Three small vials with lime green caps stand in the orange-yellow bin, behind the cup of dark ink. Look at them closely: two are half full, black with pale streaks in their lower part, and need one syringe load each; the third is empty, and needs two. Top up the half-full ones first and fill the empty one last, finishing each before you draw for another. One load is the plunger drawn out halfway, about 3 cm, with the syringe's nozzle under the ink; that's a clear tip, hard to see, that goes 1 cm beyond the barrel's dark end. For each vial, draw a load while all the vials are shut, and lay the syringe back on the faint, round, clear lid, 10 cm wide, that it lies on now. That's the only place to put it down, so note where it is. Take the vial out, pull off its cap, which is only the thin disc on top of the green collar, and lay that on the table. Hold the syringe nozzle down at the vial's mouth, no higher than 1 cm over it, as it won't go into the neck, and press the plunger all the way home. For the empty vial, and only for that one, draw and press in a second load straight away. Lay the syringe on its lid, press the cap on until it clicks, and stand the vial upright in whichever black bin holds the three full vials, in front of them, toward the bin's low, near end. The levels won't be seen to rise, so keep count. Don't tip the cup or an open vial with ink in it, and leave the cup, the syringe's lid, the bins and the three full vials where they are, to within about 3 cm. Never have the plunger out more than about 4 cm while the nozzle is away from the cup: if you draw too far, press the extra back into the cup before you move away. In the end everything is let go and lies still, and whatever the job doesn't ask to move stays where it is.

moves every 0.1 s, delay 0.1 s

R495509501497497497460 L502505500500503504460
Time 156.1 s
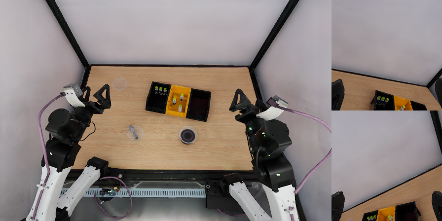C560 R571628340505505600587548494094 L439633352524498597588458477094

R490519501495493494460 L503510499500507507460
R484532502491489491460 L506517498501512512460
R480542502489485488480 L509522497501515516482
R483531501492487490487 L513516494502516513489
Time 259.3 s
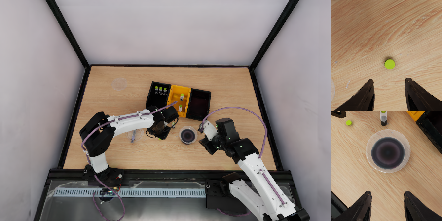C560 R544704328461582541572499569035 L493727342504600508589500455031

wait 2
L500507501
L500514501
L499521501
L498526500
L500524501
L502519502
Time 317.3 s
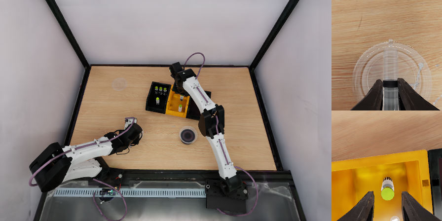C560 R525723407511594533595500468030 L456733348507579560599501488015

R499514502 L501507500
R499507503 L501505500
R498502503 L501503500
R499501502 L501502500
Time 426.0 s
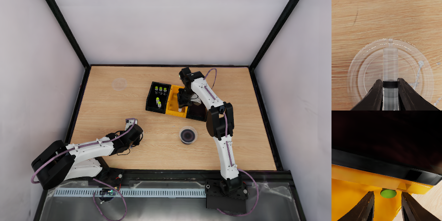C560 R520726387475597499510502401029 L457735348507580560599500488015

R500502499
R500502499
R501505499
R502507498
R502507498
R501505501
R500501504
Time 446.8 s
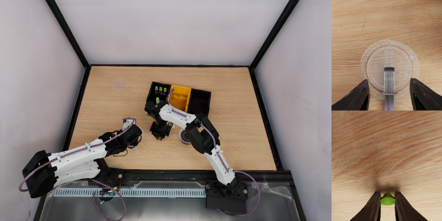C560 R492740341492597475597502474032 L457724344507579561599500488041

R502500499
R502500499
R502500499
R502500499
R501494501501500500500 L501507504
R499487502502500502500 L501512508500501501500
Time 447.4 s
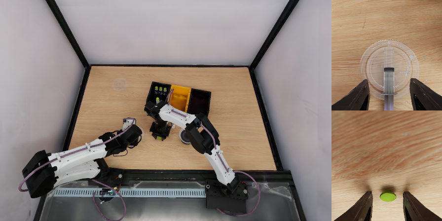C560 R492740341492597475597502475033 L457724344508579561599499488041

R498478503504500504500 L501519511
R497469504506500505500 L500525510
R497458504509501504500 L500526507
R497450503511501503500 L502521505
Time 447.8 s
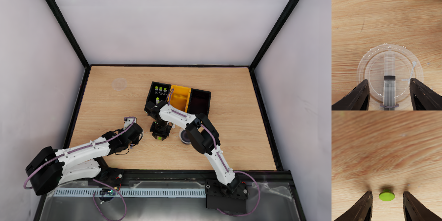C560 R492739341492597477597502475033 L457728347506579561599500489041

R497450502511501501500 L502516504
R498455501510502499500 L501513502
R498461503509503498500 L499513500
R499464503509504499500 L498512499
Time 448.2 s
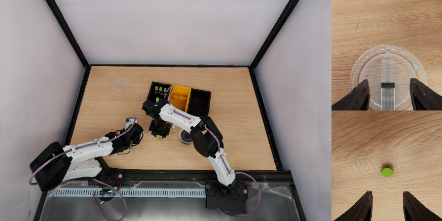C560 R492731340495599484598501478033 L458732348508578562599500488041

R500465503508504500500 L498512498
R499466503508504501500 L497511498
R498466504508504501500 L496511497
R497466505508504502500 L496512496
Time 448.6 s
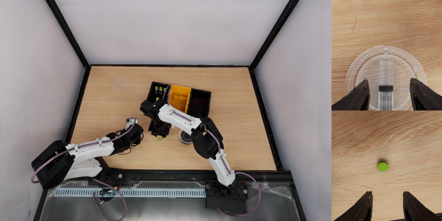C560 R493727340501599489598497478033 L458733349508578562599499488041

R497467504508504502500 L496512496
R497469504507504503500 L495511496
R497471504506504504500 L495509496
R496474505505504505500 L496508496
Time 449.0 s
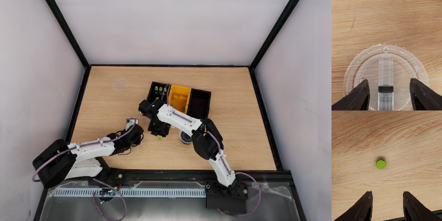C560 R493725340503600492597495478033 L458734349508578562599499488041

R495475505505504505500 L495508496
R495476505505504505500 L495508496
R494476505505504505500 L495507496
R495479504504503505500 L497504498
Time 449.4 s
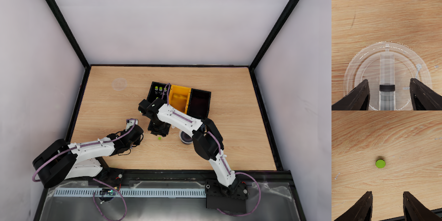C560 R493723340503600493597495477033 L458735348508578562599500488041

R496486502503502504500 L499502499
R499495500
R500503500
R500506499
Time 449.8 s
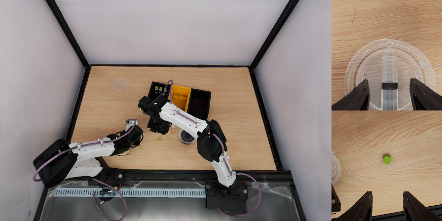C560 R492717341498600497597501474033 L457736348507579561599500488041

R500506499
R500506499
R500506500
R500506500
R500506500
R500505500
R499504500
R499504500
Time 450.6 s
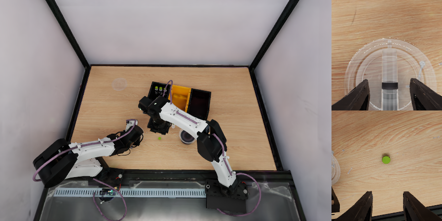C560 R492717341499600497597501474033 L457736348507579561599500488041

R499503500
R500503500 L500500500500501500460
R500503500 L500500500500501500460
R500503500 L500500500500500500476
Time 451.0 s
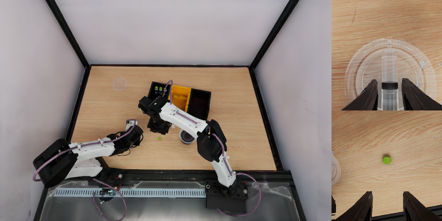C560 R492718341498600497597501474033 L457736348507579561599500487020

R500502500 L500499500500500499486
L500499500500500499486
L500499500500500499486
R506491502502495500467 L499492500
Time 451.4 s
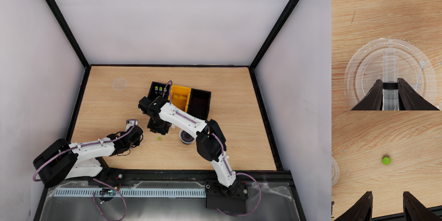C560 R492718341499600497597500474033 L457736348508579561599500487015

R513484505504491501467 L498485500
R522473509506486502483 L499474501
R529461512509482503500 L500465501
R534447519513479505500 L507460503495497499490
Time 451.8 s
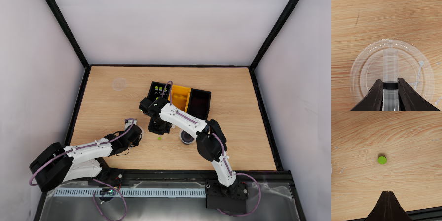C560 R495718341500600496598499483000 L457733348509579561599499487015

R538441521515477505500 L511461503489494497490
R539444518515476504500 L514473501483491495490
R539450515513475502500 L515487499478489494490
R532463510510479500500 L511499494480491496490
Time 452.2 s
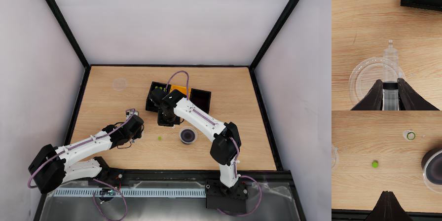C560 R505702348492599509600508505000 L463720352511583555599492493015

R531464509510480499500 L513500494480490495490
R531463509510479500500 L516496495480490493490
R528465508509482500500 L516493499483490493490
R531459509511482501500 L518492500483489492490
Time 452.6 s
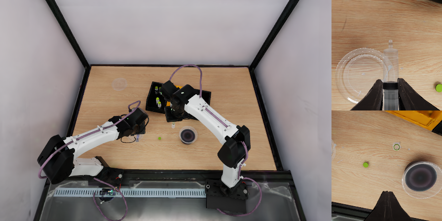C560 R513695351490599513597507522000 L467720352511591540599486503015

R530456509511480502500 L518493497481489492490
R525458508511482503500 L516493497483490493490
R516465505509487503500 L519492498481489492490
R507474500506491503500 L520492497479488491490
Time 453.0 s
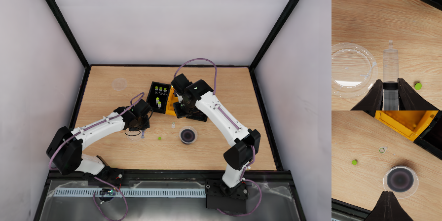C560 R520689354488598517594505535000 L472719353515594530597481513015

R502481498504494503500 L524490498476487490490
R501483499504497503500 L526490498474486490490
R500483499504498503500 L526490496473486490490
R500483500504499503500 L527490494472486490490
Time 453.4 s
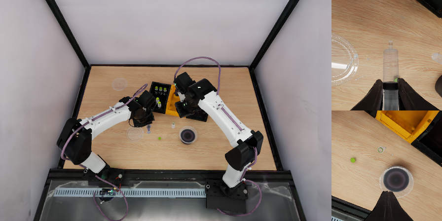C560 R521687354487598518592505540000 L480716356522597512592475530015

R500484500504499503500 L526490493472486490490
R501487499503500503500 L526489492472486490490
R501493499 L526488492471485490490
L527487493471485489490
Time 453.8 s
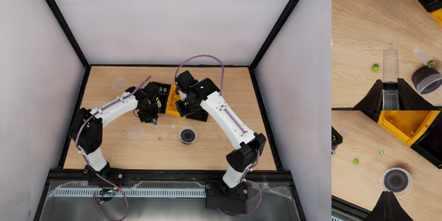C560 R521683353485597521591505541000 L488715358531595496586474544015

R501502502 L527486493471485489490
R501503502 L527486492470486489490
R500503502 L528485492470486489490
R499503501 L529484493470486489490
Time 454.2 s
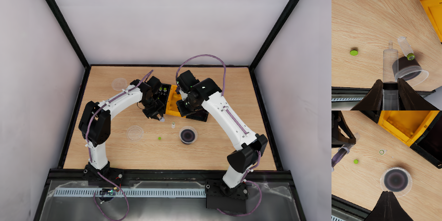C560 R521682353484596522591506541000 L497713360544587479575477562015

R499503501 L529484493469486489490
R499503501 L527483493470486489490
R499503501 L521485492475489492490
R499503501 L518486492477490493490
